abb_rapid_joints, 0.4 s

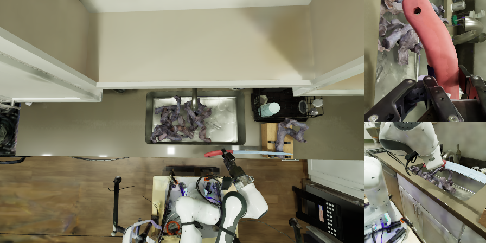R joints -13 -61 -36 -166 29 131 18, 339 -136 196, 73 43 -54, 57 8 82, 35. Camera 420 54 1150, 9 6 -99, 5 -100 -6
MoveAbsJ [-13.1,-61.1,-36.2,-166.1,29.1,131.1,18.0], vmax, fine, tool0;
g_MoveTo 35.0;

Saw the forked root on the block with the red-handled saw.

MoveAbsJ [-4.6,-66.6,-58.5,-168.0,35.0,139.9,-9.1], vmax, fine, tool0;
g_MoveTo 0.1;
